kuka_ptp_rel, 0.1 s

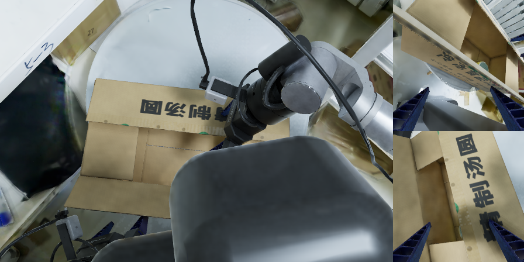R joints -27 -40 33 -110 -68 77 -101, 276 -49 221, -4 59 -81, 82 -44 -37, 101. L joints 52 51 -23 -131 23 6 51, 129 174 202, 62 -44 -65, 6 -80 60, 103. Camera 96 31 1196, 19 -4 -98, -18 -98 0

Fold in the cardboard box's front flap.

R: PTP_REL {A1 0.09, A2 0.12, A3 0.14, A4 0.16, A5 0.15, A6 -0.13, A7 -0.08}
R: GRIP(101.6)
L: PTP_REL {A1 0.35, A2 -0.95, A3 1.02, A4 -2.22, A5 0.34, A6 3.38, A7 -0.92}
